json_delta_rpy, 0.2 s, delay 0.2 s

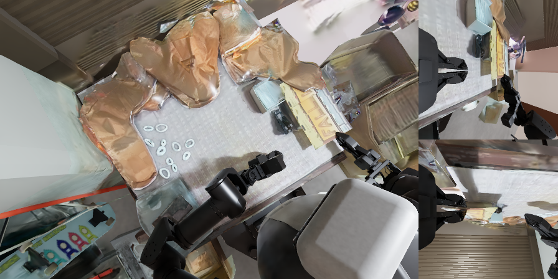R 134 -387 69, 94 14 -30, 30 4 95, 6. L 186 -142 73, -7 -78 -62, -100 9 1, 0. Camera 303 114 1021, 9 -5 -99, -52 -85 -1

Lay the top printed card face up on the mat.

{"right": {"grip": 0.00}, "left": {"position": {"x": 64.2, "y": 90.2, "z": -19.9}, "rotation": {"roll": 5.6, "pitch": 0.8, "yaw": 8.8}}}
